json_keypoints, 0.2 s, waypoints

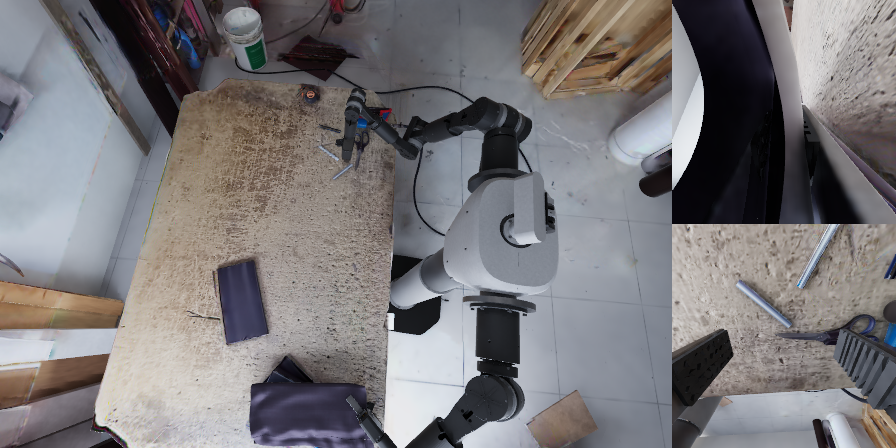R 483 -441 141, 2 -2 -100, -1 -100 2, 80. L 323 535 107, 77 -64 -2, -3 -1 -100, 17. Camera 419 311 1436, 5 -30 -95, -99 -16 0
{"right": {"points": [480.4, -438.8, 260.9, 483.0, -391.1, 140.0, 482.1, -491.1, 141.9]}, "left": {"points": [231.4, 612.0, 108.8, 322.7, 534.6, 88.2, 323.8, 535.0, 125.5]}}

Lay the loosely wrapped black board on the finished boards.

{"right": {"points": [481.8, -438.7, 262.6, 484.7, -391.1, 141.7, 483.8, -491.0, 143.6]}, "left": {"points": [231.5, 611.8, 102.8, 322.8, 534.4, 90.0, 323.8, 534.8, 109.9]}}
